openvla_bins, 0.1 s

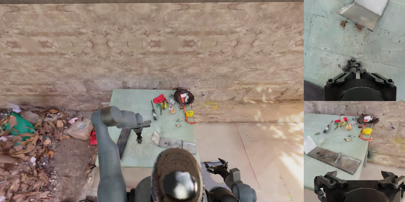R 398 398 1066, -21 -22 95, 97 -17 18, 103. L -99 318 1303, 1 63 77, 20 76 -62, 10. Camera 1256, -1 -64 -77

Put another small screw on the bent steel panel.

128 128 128 128 128 128 255 126 129 129 128 128 128 22
